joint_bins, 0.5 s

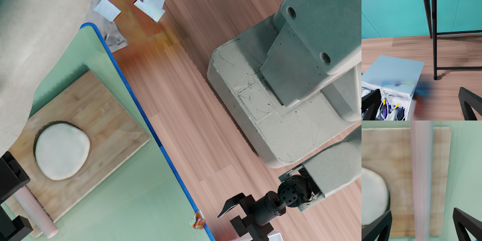R joints -89 -12 91 42 -1 -21 88, 797 -42 82, 0 0 -100, 99 15 0, 70. L joints -23 9 1 -112 2 37 -1, 471 280 -231, 78 6 -62, -2 -99 -13, 89. Torso joints -520. Base. Camera 537 137 763, -11 -17 -98, -85 53 0

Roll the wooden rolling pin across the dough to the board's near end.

132 128 128 127 128 130 124 198 128 128 128 128 128 128 128 253 128 128 128 128
